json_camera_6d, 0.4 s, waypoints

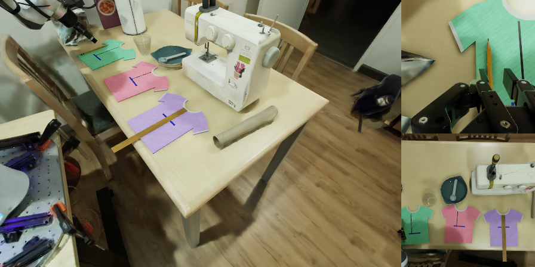R -563 -493 1013, 33 28 90, 69 58 -43, 26. Camera 552, 1 -62 -78
{"arm": {"position": [-0.563, -0.493, 1.013], "rotation": [0.641, -0.768, 0.003, 0.693, 0.577, -0.431], "gripper": 0.026}}

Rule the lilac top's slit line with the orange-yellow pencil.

{"arm": {"position": [-0.561, -0.488, 1.026], "rotation": [0.619, -0.786, 0.004, 0.706, 0.554, -0.442], "gripper": 0.026}}
